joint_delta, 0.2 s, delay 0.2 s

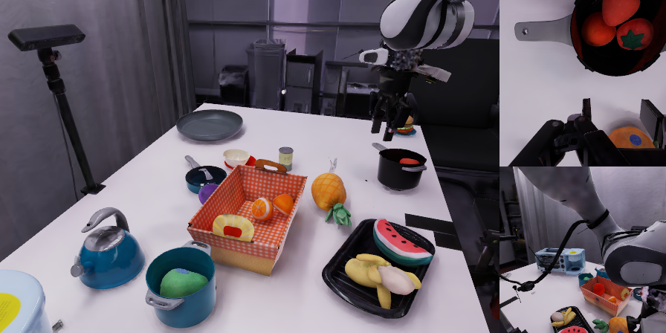R joints -25 20 -16 -126 16 144 -83, 423 -350 155, 3 7 -100, -51 86 4, 53. Camera 503 503 511, 27 -82 -50, -95 -31 0

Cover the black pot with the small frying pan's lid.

R546561566573421592367492
